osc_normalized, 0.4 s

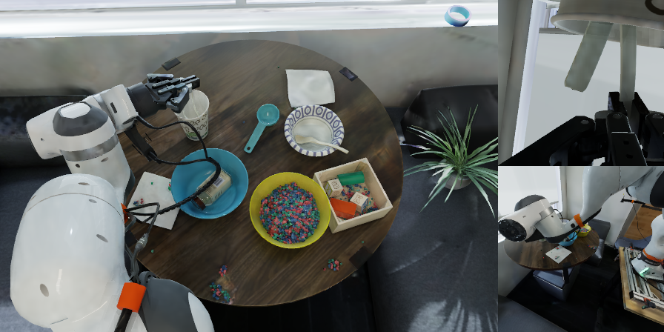R 818 124 164, 60 -77 -23, 76 64 -15, 10. Camera 275 -13 796, 46 1 -89, 1 -100 0

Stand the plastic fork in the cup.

[0.000, -0.004, -0.072, 0.002, 0.001, 0.008, 1.00]
